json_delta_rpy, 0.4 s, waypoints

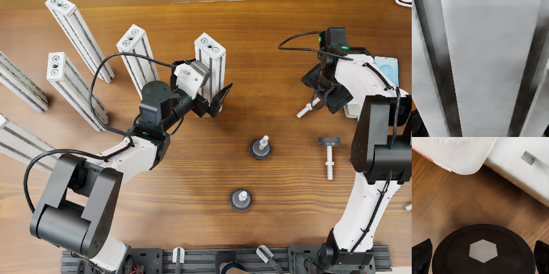R 433 -291 20, 12 -18 -98, -81 -59 1, 79. L 420 19 181, 71 -68 -19, -69 -72 0, 94. Camera 28 32 911, 31 1 -95, -2 -100 -2

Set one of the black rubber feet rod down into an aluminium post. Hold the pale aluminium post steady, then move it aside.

{"right": {"position": {"x": -0.2, "y": -0.9, "z": 0.6}, "rotation": {"roll": 0.0, "pitch": -0.2, "yaw": 0.3}, "grip": 0.83}, "left": {"position": {"x": 0.7, "y": 1.4, "z": -3.3}, "rotation": {"roll": -0.1, "pitch": 0.7, "yaw": 0.6}}}
